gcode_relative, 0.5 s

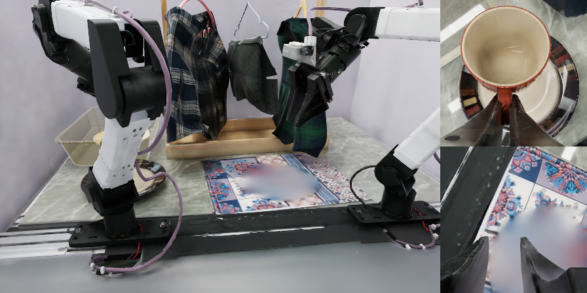R 94 -83 232, -28 74 -61, 88 45 14, 28. L 209 336 253, 70 -41 -58, -56 -82 -10, 7. Camera -544 151 439, 91 -9 -39, -10 -99 0

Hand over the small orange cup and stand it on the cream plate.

T1 G91 G1 X0.0 Y0.0 Z0.0 A0.0 B0.0 C0.0 S27.8
T2 G91 G1 X52.8 Y23.9 Z-14.0 A-1.8 B-0.3 C5.8 S0.0
